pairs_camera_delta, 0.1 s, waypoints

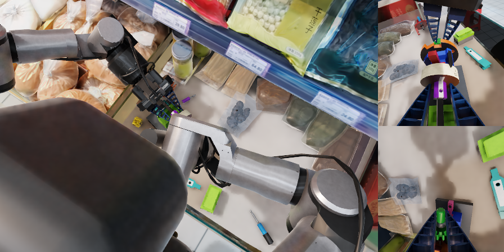R 44 51 809, 24 5 97, -67 73 13, 14. L -38 -31 842, 66 68 30, -71 71 -4, 31. Camera 886, 0 -33 -94

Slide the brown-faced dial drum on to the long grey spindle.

R: position x=-2 y=+0 z=+0 rotation rx=+0.3 ry=-0.2 rz=-0.2 grip=-14 | L: position x=-20 y=-13 z=-6 rotation rx=-0.1 ry=+0.6 rz=-0.2 grip=+1
